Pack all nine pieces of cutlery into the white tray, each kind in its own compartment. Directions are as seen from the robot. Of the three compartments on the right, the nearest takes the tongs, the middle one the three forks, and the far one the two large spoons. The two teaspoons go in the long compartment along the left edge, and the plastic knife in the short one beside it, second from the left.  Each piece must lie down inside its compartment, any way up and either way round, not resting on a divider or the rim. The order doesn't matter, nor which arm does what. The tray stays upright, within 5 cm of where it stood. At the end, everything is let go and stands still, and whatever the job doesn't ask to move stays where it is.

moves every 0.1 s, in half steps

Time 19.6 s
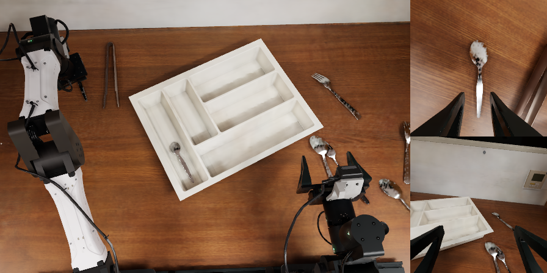C569 R565676309492509599599489509094 L406716380493596527591495542035

L499526515500496506500
L501526509498496506500
L501518509
L499512510503496505500
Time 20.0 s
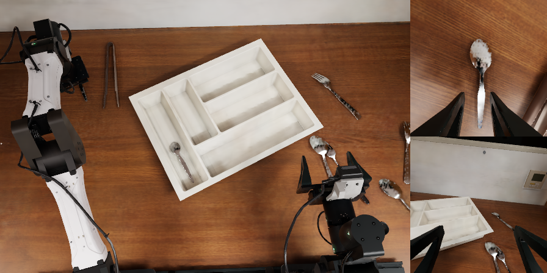C569 R565676309492509599599489509094 L405721381492596526591496542035

L497510514503496505500
L497514509
L496518507
L497512503
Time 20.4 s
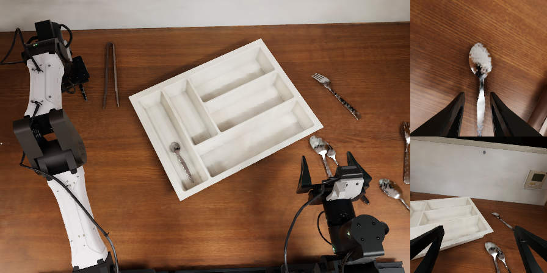C569 R565676309492509599599489509094 L405723382492596527591496542035

L497504503
L497502503
L497502503
L499502504
hold
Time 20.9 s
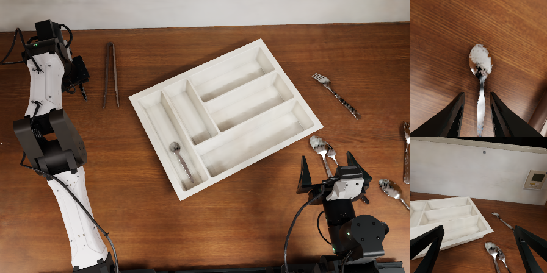C569 R565676309492509599599489509094 L405723383491596527590496543035

hold
hold
hold
L504502501
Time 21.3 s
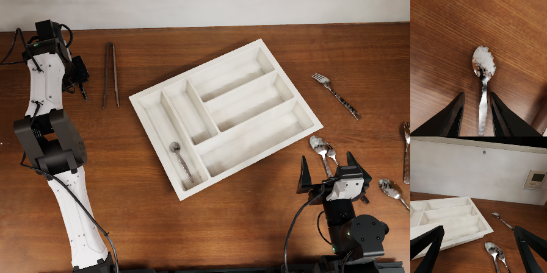C569 R565676309492509599599489509094 L404723383489596527590497544035

L504502501
L504502499
hold
hold
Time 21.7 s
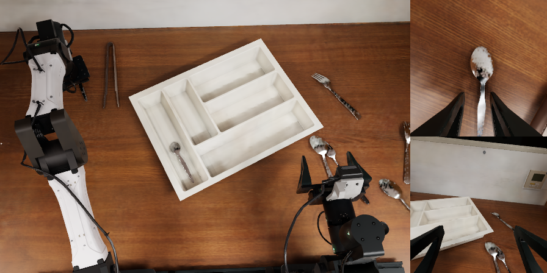C569 R565676309492509599599489509094 L404723383489596527590498544035

hold
L501502496
hold
L501502496
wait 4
L501502496500502500465
L501502496500502500465
L506502496499502497488
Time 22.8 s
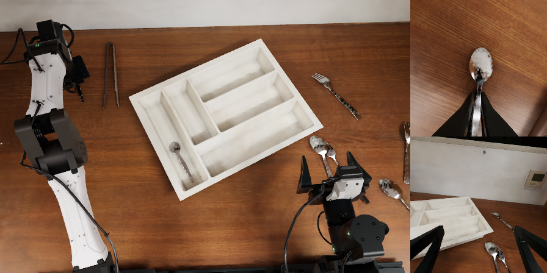C569 R565676309492509599599489509094 L404723383487595528590499544010

L508500494497502495490
L508500496497502495490
L506500496499502496490
L505468497505502497490
L506440496511502499490
L507404498513502500490
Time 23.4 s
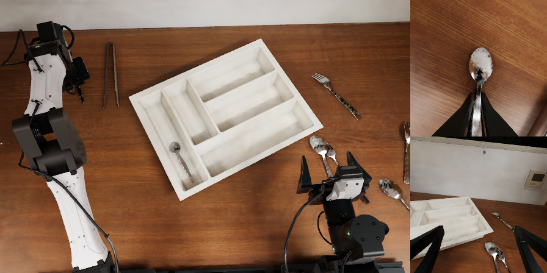C569 R565676309492509599599489509094 L404723382488595527590499544010

L504366508515502501490
L514348509518502502490
L521338518524500504490
L541354503520500503490
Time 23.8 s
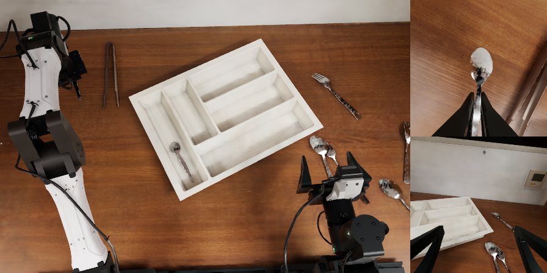C569 R565676309492509599599489509094 L407711380488595528590499544010

L554372491515500501490
L563396477509498499490
L565414469504498499490
L567430465
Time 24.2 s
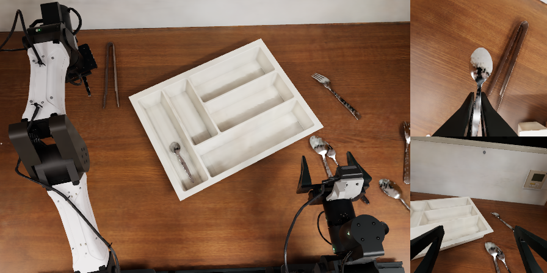C569 R565676309492509599599489509094 L418702376490596528590497543010

L565436463504494501490
L563438464508494503490
L561438468509492503490
L560442467509492503490
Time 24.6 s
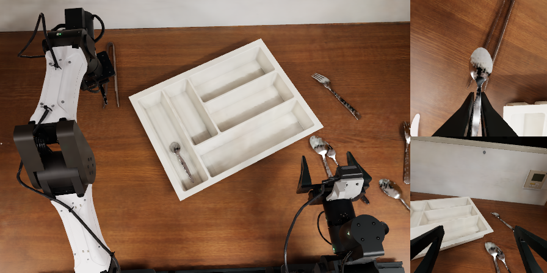C569 R565676309492509599599489509094 L431700369491597524590498543010

L561444468509492503490
L561448468509494503490
L561450468509492503490
L561450470509492503490
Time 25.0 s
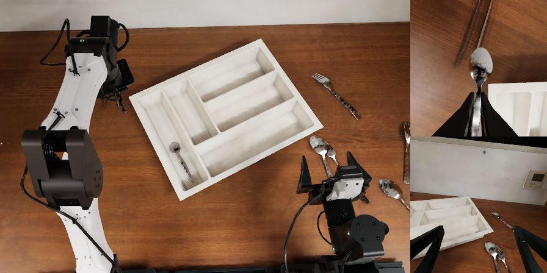C569 R565676309492509599599489509094 L443699362490597522590499543010

L561452470509492503490
L561454470512492502490
L560456467512492502490
L559460469512492502490
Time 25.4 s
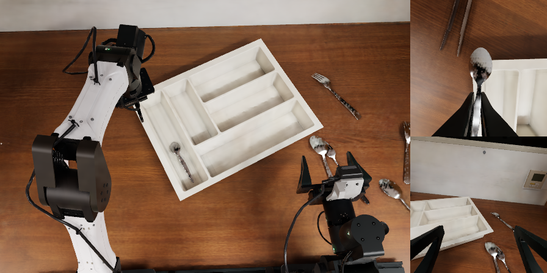C569 R565676309492509599599489509094 L456699355489597521590501543010

L560466472512492502490
L558478473512492502490
L556488472512490502490
L543506479512490502490
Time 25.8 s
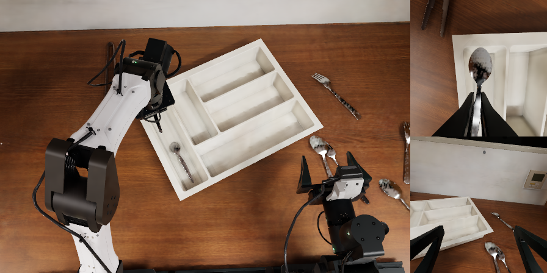C569 R565676309492509599599489509094 L467703349489597521590501544010

L532518486513492500490
L511530493510492501490
L499530497510494501490
L494514504510494501490
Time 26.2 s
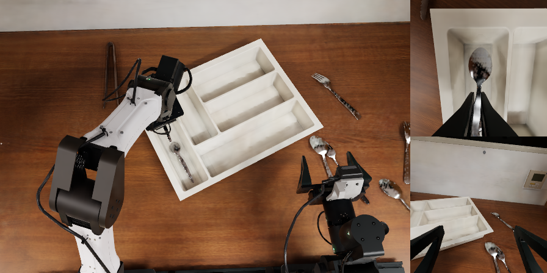C569 R565676309492509599599489509094 L471712346488597523589500546010

L492514504506496502490
L495514509506498502490
L495520509
L494522506
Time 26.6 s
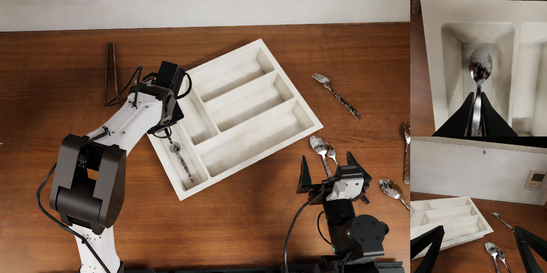C569 R565676309492509599599489509094 L471715347489596525589498546010

L492520504
L492516506
L493512508
L492512510
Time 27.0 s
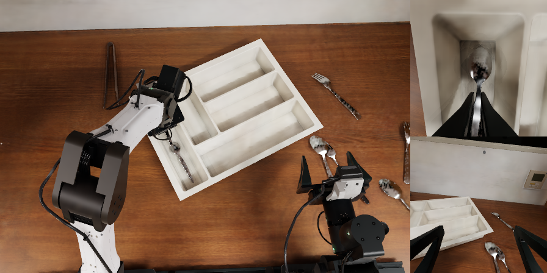C569 R565676309492509599599489509094 L471719347489596525589498546010

L490514509
L490514511
L490508509
L489502507
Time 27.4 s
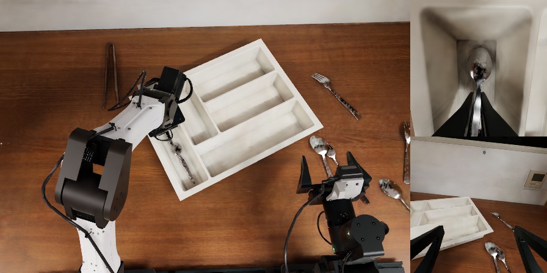C569 R565676309492509599599489509094 L471721347489596525589498546010

L489498507
L490496509
L490496509
L490496509
L493496508
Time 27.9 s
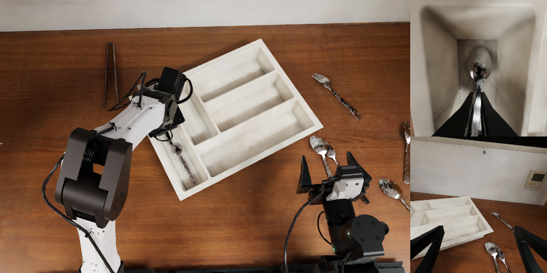C569 R565676309492509599599489509094 L471721347488596525588499547010

L495496509
L497496508
L499496508
L499494508
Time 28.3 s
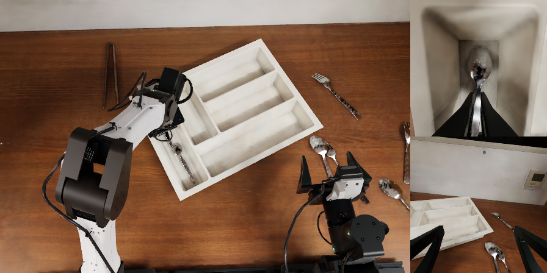C569 R565676309492509599599489509094 L470722347487596525588500547010

L500494506
L500494506
L501494504
L501496504
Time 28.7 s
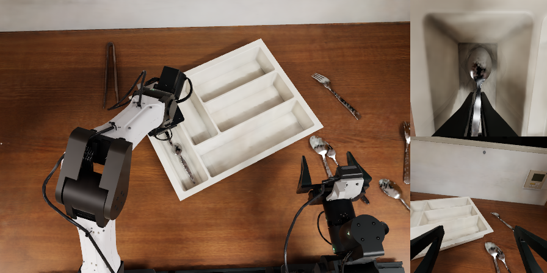C569 R565676309492509599599489509094 L470721348487596526589499546010

hold
hold
hold
L500500500500500500514
L500500500500500500511
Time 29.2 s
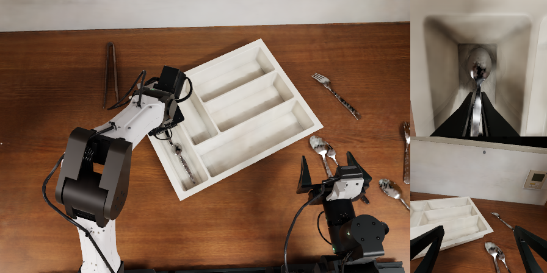C569 R565676309492509599599489509094 L470721348487596526589499546017

L500500500500500500508
hold
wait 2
L500468500507500498500
L500436500514500496500
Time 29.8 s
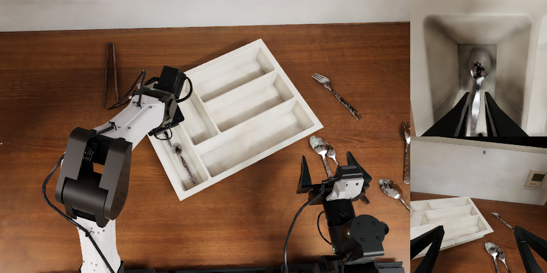C569 R565676309492509599599489509094 L470721348488596526589499546021

L500402500511500498500
L501374498509500497500
L488382492508502496500
L475396487506506496500
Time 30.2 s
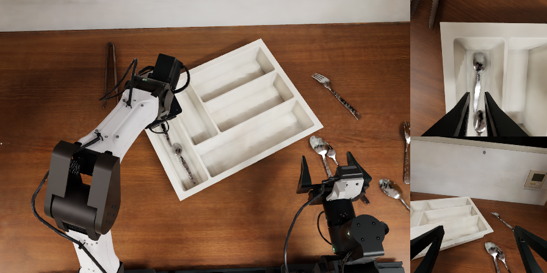C569 R565676309492509599599489509094 L469706347488595528589498546021

L456422468499508496507
L446442459496512494507
L446460448492514493508
L446478435488516492505
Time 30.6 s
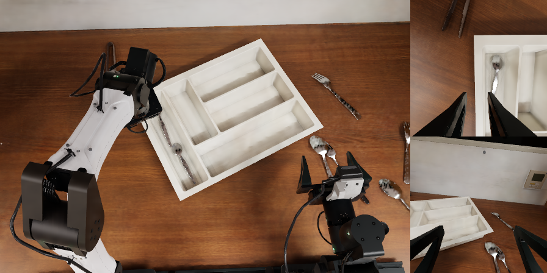C569 R565676309492509599599489509094 L458697343488596526589499545030

L447492432485518493506
L448496430484520492505
L448496430484520490507
L449496432484520490505
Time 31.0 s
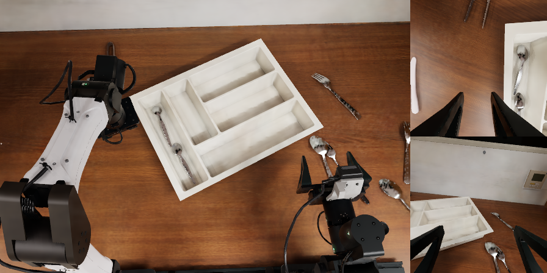C569 R565676309492509599599489509094 L445697334490598518592502540038

L449498432487520489506
L451500433489520490500
L453502432489520490505
L453502432489522490500
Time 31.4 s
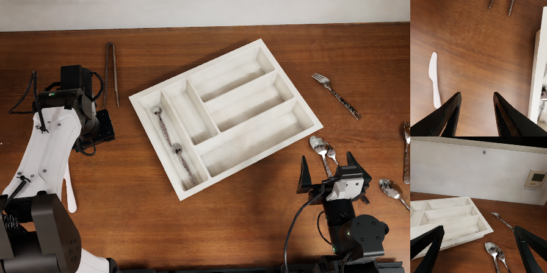C569 R565676309492509599599489509094 L433698325492599512594503535045

L455506434491522490500
L455510434491522490500
L457512435491522490500
L457512435491522490500
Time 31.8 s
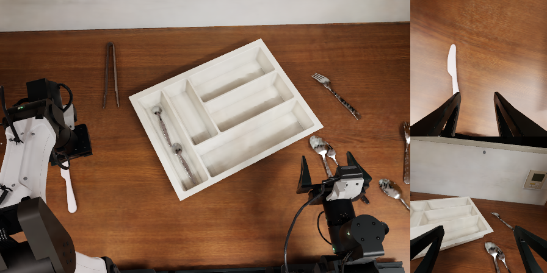C569 R565676309492509599599489509094 L421700316494600506595503530045

L480506453495518490500
L484506459495518490500
L486506459497516491500
L483508456494512492500
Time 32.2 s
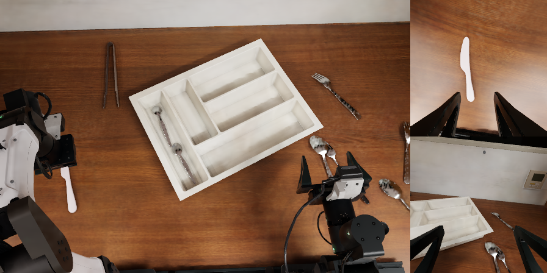C569 R565676309492509599599489509094 L414701311496600503597503524045

L497506465496510492500
L501504471499510491500
L501506471499508491500
L501506473499506491500
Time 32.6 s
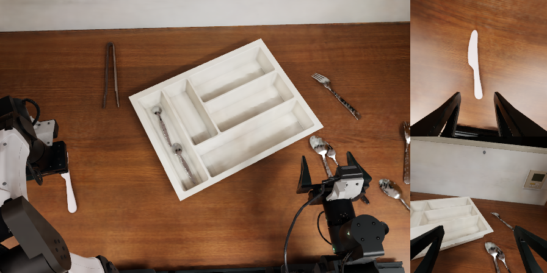C569 R565676309492509599599489509094 L410702307496600501598503521045

L504504476499506491500
L508504477499506491500
L508506477499504491500
L510506478499504491500
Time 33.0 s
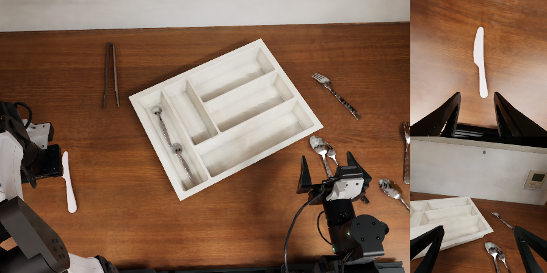C569 R565676309492509599599489509094 L407702306496600501598504520045

L510508478499504491500
L513506481499504491500
L518506485499502491500
L521506488501502492500
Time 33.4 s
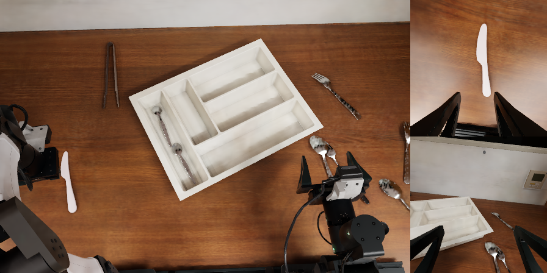C569 R565676309492509599599489509094 L406702304496600500598503519045

L520506490501502492500
L521504488499500491500
L521504488501500492500
L517502493502500494500
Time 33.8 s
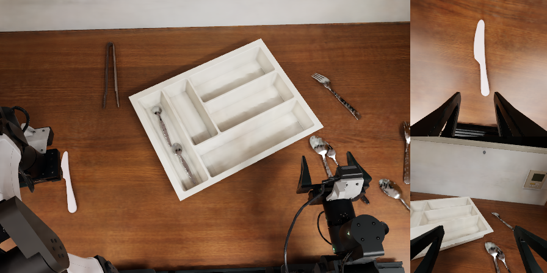C569 R565676309492509599599489509094 L407704303499600499598501518045

L512498496
L506494502
L504496501
hold
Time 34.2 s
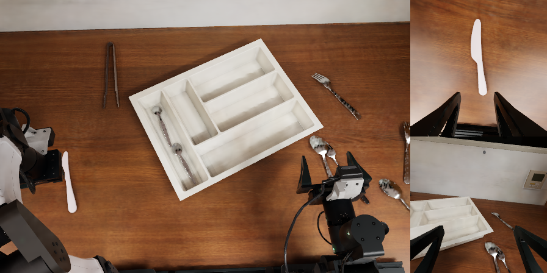C569 R565676309492509599599489509094 L408703303500600501598500518045

hold
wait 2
L502518501500496500496
L504538499500492500500
L508560503498488499500
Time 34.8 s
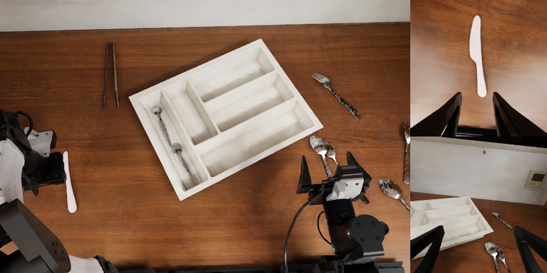C569 R565676309492509599599489509094 L409706302499600501598500520043

L509566503498486499500
L509558503496488499500
L511556499493490496500
L506552502494490498500
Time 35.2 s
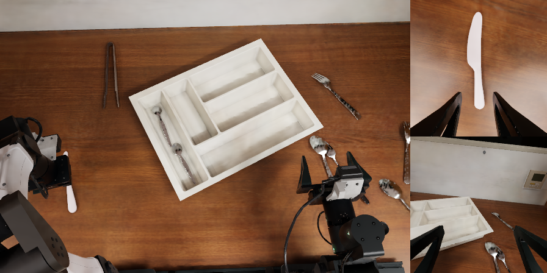C569 R565676309492509599599489509094 L410714303499600502597500525043

L504550499494492498500
L505546497494494498500
L504538499494496498500
L503534499494496498500
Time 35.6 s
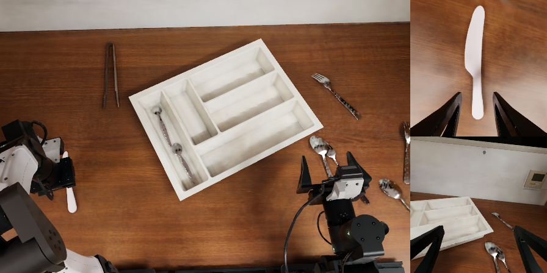C569 R565676309492509599599489509094 L410719303499600502596500528043

L501532498
L498532499
L498532499
L497532497
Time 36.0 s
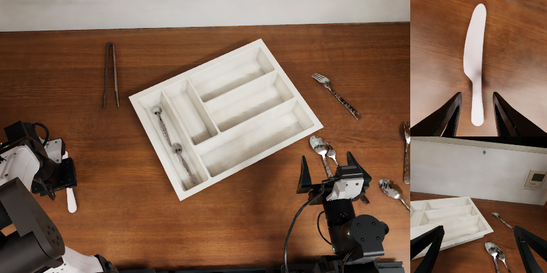C569 R565676309492509599599489509094 L410721303499600502596500528043

L497526495
L499522496
L499518497
L499518497
L499518497
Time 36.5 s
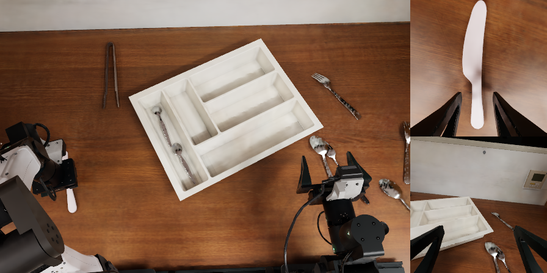C569 R565676309492509599599489509094 L410723303500600501596500528043

L499516497
L499512497
L498506499
L498506499
L498506499
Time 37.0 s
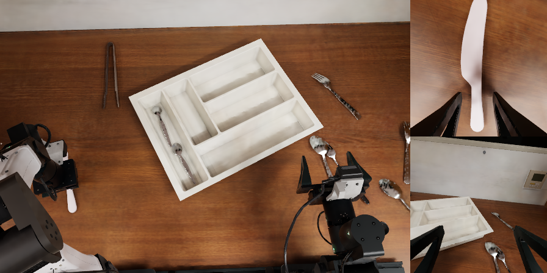C569 R565676309492509599599489509094 L410724303500600500596500528042

L498506499499500502460
L498506499500500500460
L501506496498500499483
L503504497499500497487
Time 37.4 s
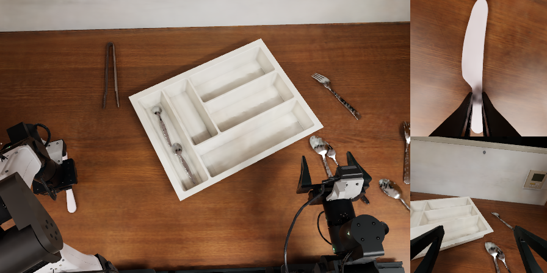C569 R565676309492509599599489509094 L409724303499600501596501528013

L503504497499500497487
L503506497499500497487
L505504497
L505504497
L505504497
L503504497
L503504497
L505506497
L505504497
L505504497
L503476499504500501490
L499446502509500505490
L500412506509500505490
L496386518511500506490
L502388537515498507490
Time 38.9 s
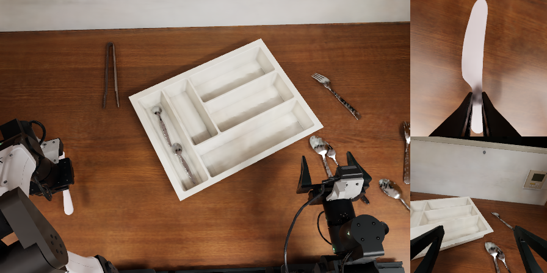C569 R565676309492509599599489509094 L411713301500600499596500529013

L514398545515496507490
L539418547513494504490
L550430551511492504490
L559442551509490503490
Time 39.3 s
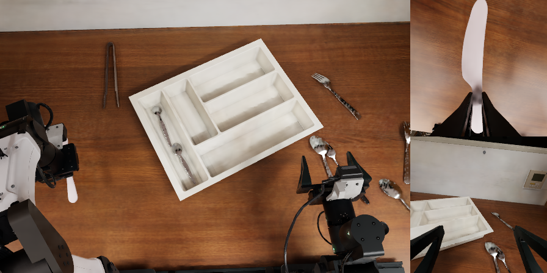C569 R565676309492509599599489509094 L418704307500600501596500528013

L562448553510488501490
L563458551510488501490
L565464551508486501490
L568472550504486499490
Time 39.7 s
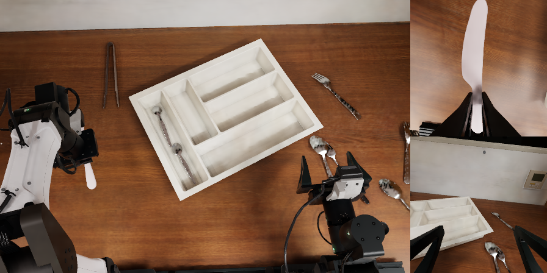C569 R565676309492509599599489509094 L430699315500600503595499530013

L568480550503486499490
L566486548500486500490
L568486548500486500490
L568486548500486500490
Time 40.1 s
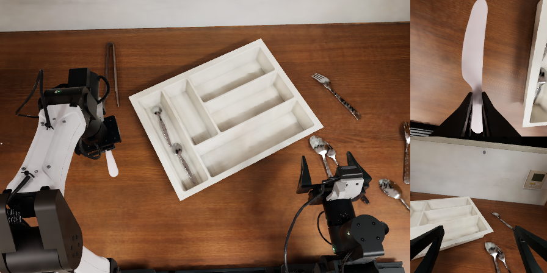C569 R565676309492509599599489509094 L442699322501600502594499533013

L568486548500486500490
L568486548502488501490
L570486549502488501490
L571486547502488501490
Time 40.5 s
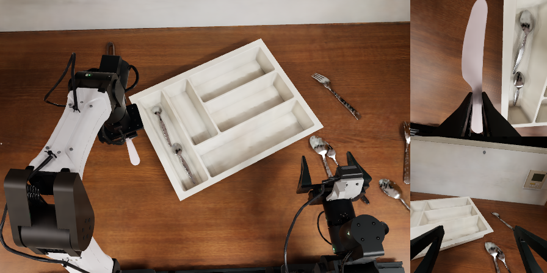C569 R565676309492509599599489509094 L454699328501600500593499536013

L571488547502488501490
L571488547502488501490
L571488547502488501490
L571488547502488501490
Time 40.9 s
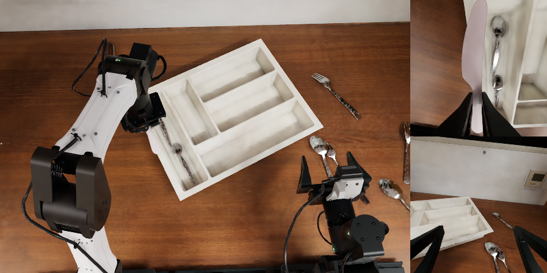C569 R565676309492509599599489509094 L466699335501600499592500539013

L573488548504488501490
L573490548504488501490
L573492546504490501490
L571498545504490501490
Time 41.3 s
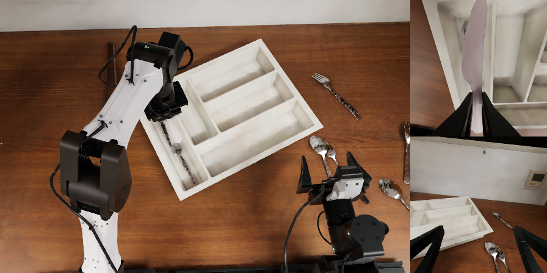C569 R565676309492509599599489509094 L478699343501600499591500542013

L569504544504490501490
L566516541504490501490
L563526538504490501490
L548544527502492501490
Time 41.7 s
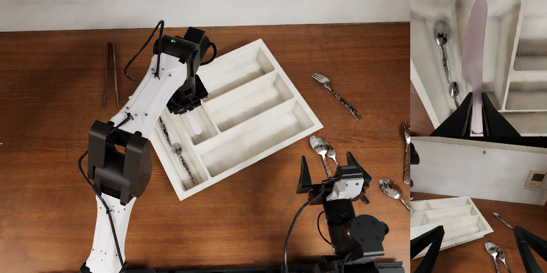C569 R565676309492509599599489509094 L489704349501600499589500545013

L532552517502494501490
L517538512
L506538502
L503540497
